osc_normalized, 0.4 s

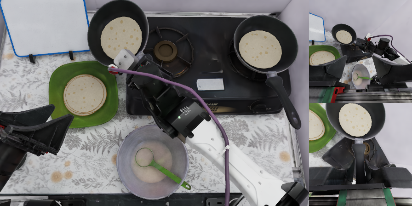R 410 -21 231, 79 25 -55, 57 -61 54, 30. L 257 196 354, 88 -48 0, -37 -68 64, 92. Camera 145 -3 852, 26 -3 -96, -1 -100 3

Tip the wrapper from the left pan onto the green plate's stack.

[0.021, 0.106, -0.186, -0.260, -0.241, 0.146, 1.00, 0.000, 0.000, 0.000, 0.000, 0.000, 0.000, -1.00]
